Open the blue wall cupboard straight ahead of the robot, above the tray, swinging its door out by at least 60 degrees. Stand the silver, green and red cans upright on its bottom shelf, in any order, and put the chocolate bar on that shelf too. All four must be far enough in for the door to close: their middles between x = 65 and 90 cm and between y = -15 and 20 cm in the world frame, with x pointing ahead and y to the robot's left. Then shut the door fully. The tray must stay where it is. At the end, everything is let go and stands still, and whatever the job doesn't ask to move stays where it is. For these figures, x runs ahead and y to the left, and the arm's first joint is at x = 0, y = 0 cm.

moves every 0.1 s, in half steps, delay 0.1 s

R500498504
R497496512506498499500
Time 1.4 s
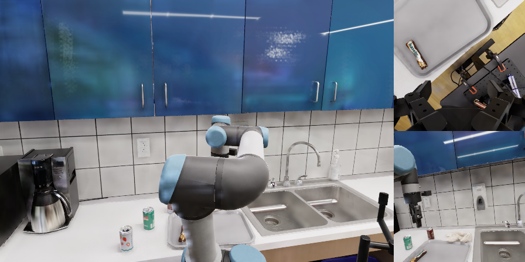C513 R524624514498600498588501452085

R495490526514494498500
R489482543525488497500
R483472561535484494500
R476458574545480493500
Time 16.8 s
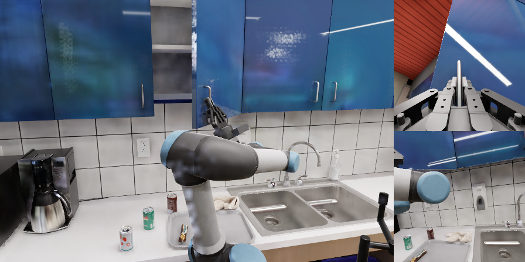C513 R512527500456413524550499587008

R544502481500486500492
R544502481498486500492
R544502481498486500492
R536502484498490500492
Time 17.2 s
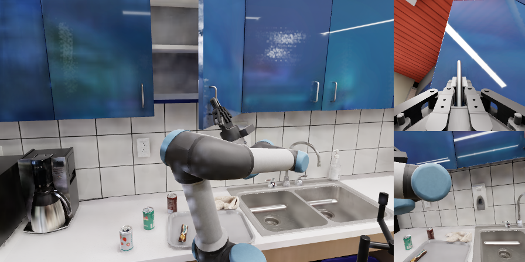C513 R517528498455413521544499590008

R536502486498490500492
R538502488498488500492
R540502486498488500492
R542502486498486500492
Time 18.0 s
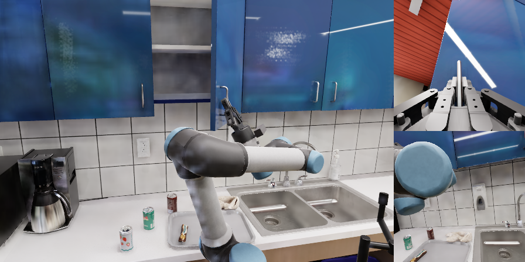C513 R527528494453413517534500594008

R541502488500488500492
R541502490500488500492
R543502491500488500492
R545502491500486500492
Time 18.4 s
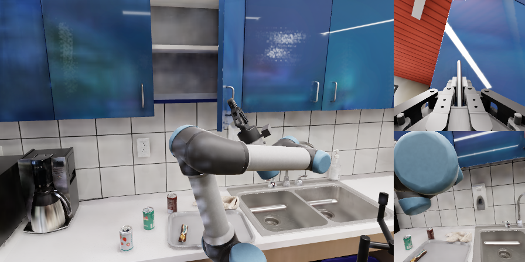C513 R532528493452413514529500596008

R547502491500486500492
R549502491500486500492
R551502491500486500492
R551502491500486500492
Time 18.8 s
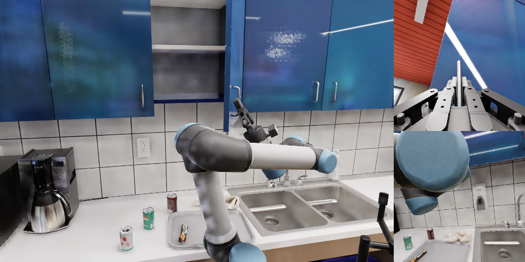C513 R537528491452413511523500597008

R551502491500486500492
R543502495500488500492
R543502495500488500492
R543502497500488500492
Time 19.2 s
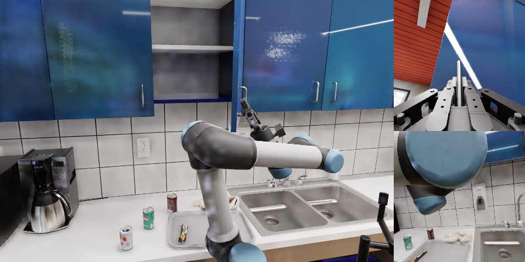C513 R543528491451413509518500598008

R545500497500486500492
R549500497500486500492
R551500497500486500492
R551500497500486500492
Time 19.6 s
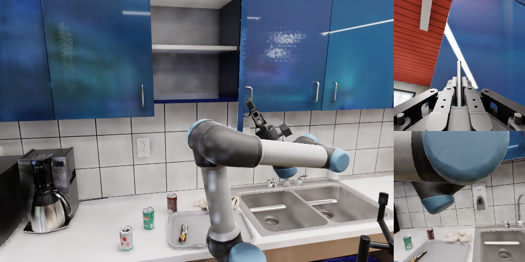C513 R548528490450413506512500599008

R553500498500486500492
R553500498500484500492
R542500499500488500492
R542500501500488500492
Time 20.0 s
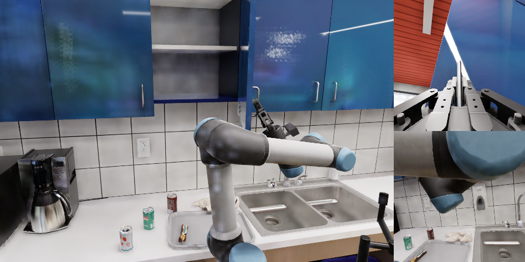C513 R554528490450413503506500600008

R542500501500488500492
R546500503500486500492
R548500503500486500492
R548500503500486500492
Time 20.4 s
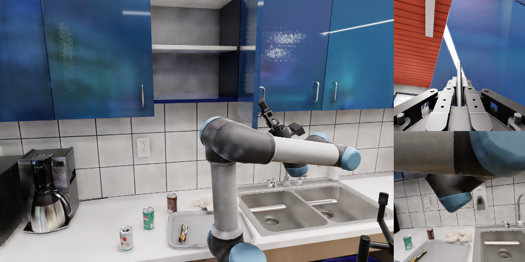C513 R559528490450413500501500600008

R546500503500486500492
R542500505500488500492
R540500504500488500492
R536500504500490500492
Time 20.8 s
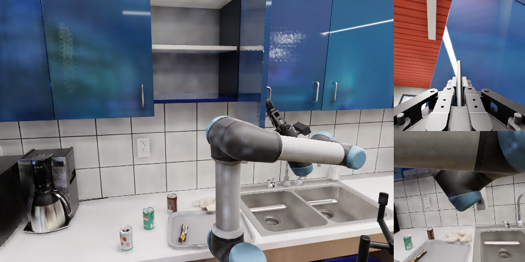C513 R564528490450413498495500600008

R532500503500490500492
R526500503500492500492
R524500503500492500492
R520500502500494500492
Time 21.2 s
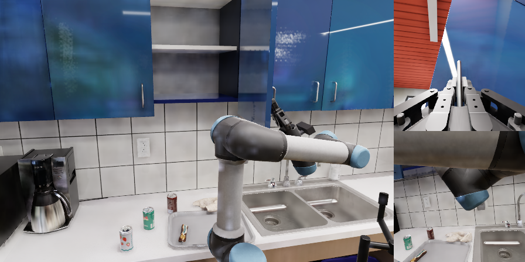C513 R568528491450414496491500600008

R520500502500494500492
R518500502500494500492
R516500502
R514500502
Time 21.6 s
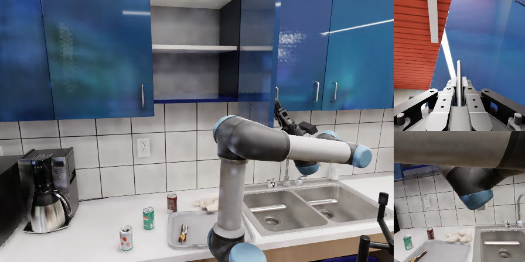C513 R571528491450414495489500599008

R514500502500494500492
R512500501
R510500501
R508500501500496500540
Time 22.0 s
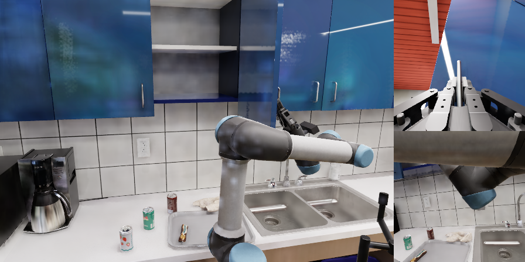C513 R572528491450414494487500599008

R504498498500498500540
R510490499502498500540
R514482500502500500540
R514484502502500500540
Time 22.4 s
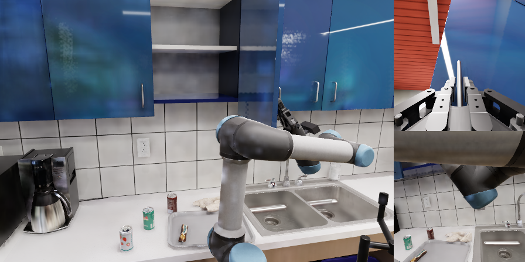C513 R573527491450414494487500599021

R510488501500500502540
R508492501500500502540
R504496500500500502537
R504498500500500500534
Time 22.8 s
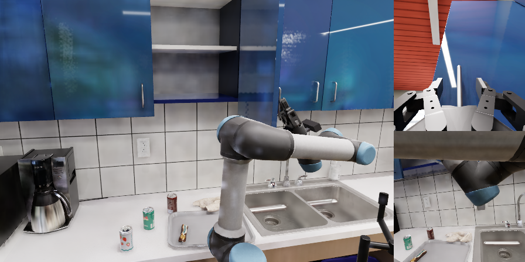C513 R574526492450413493486500599056

R502500500500500500524
R502500498500500500510
hold
hold
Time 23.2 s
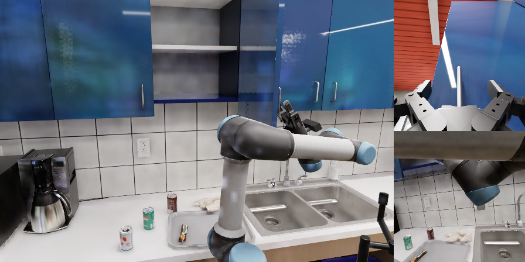C513 R575525492450413493486500599085

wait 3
R500502500502500504500
R506502503503504512500
R514506503505508527500
R525510507507514543500
R537520510508522559500
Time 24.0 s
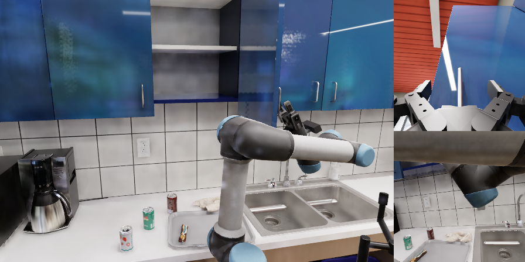C513 R576526492455411493488499599085

R549532515504532575500
R558550522498540588500
R563570529489550597500
R565594535477558602500
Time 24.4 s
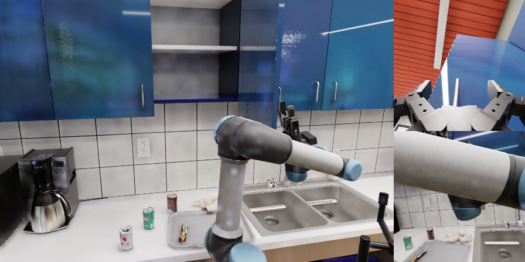C513 R582530494482402495501495600085

R562620539463564605500
R554644540449568601500
R542664539435568596500
R529678533426564587500
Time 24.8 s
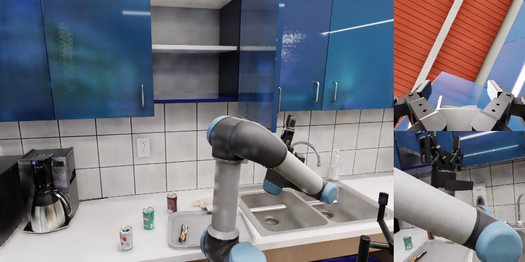C513 R591543499527404506525513596085

R515682528419560578500
R502676518418552566500
R493660511424542554500
R486634502433532541500
